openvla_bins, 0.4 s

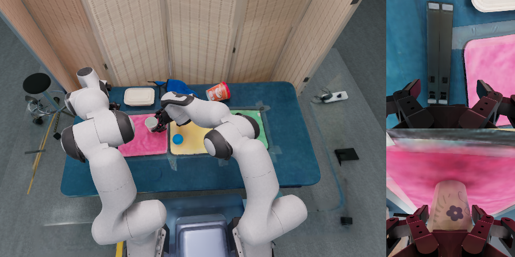R -232 -21 1377, -76 40 51, 12 86 -49, 67. L -483 -88 1326, -1 51 86, 100 7 -3, 85. Camera 1228, 0 -50 -86

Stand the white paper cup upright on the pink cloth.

128 128 128 128 128 128 201 128 128 128 128 128 128 255
